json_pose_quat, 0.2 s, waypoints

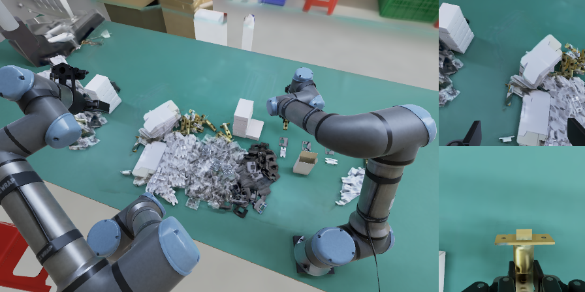R 638 -336 68, 0 0 -100, -18 -98 0, 21. L 376 428 439, 49 -2 -87, -3 -100 1, 88. Camera -142 -27 1057, 53 3 -85, 3 -100 -2
{"right": {"position": [0.638, -0.336, 0.068], "rotation": [0.002, -0.996, 0.088, -0.002], "gripper": 0.021}, "left": {"position": [0.376, 0.428, 0.439], "rotation": [0.008, 0.967, -0.011, 0.255], "gripper": 0.088}}

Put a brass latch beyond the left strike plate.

{"right": {"position": [0.635, -0.343, 0.022], "rotation": [0.001, -0.995, 0.096, -0.001], "gripper": 0.000}}
